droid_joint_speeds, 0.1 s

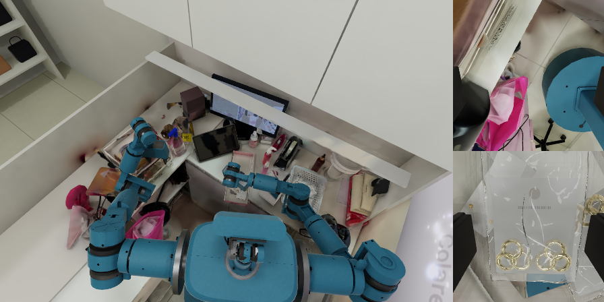R joints 157 -113 -2 53 58 -87 -68, 473 6 34, 17 -10 -98, -55 -83 -1, 61. L joints -132 -79 114 -114 -42 141 -46, 470 405 230, 4 -3 -100, -2 -100 3, 72. Camera -110 48 1288, 53 2 -85, 8 -100 2

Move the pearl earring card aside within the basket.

[0.05, 0.06, 0.68, 0.27, -0.08, -0.27, -0.06, 0.18, 0.00, 0.00, 0.00, 0.00, 0.00, 0.00, 0.00, 0.00]
